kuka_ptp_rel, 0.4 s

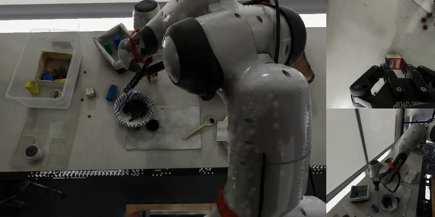R joints 12 38 9 -107 -11 146 -2, 591 220 25, 0 0 -100, -48 88 0, 30. Camera -2 171 870, 46 0 -89, -1 -100 -1

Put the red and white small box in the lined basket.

PTP_REL {A1 -0.40, A2 -3.81, A3 0.57, A4 -1.72, A5 1.07, A6 -1.61, A7 -0.25}
GRIP(0.3)
